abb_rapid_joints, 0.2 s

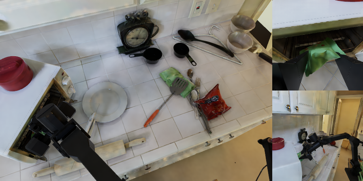R joints 2 106 89 -18 -14 -8, 539 59 148, 79 27 -55, 30 -95 -3, 54. Camera 151 -20 773, 34 -36 -87, -72 -69 0
MoveAbsJ [1.9,106.5,89.4,-17.6,-13.8,-7.6], vmax, fine, tool0;
g_MoveTo 54.3;

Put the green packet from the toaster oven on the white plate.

MoveAbsJ [1.9,105.7,92.3,-23.5,-12.7,-7.5], vmax, fine, tool0;
g_MoveTo 51.1;
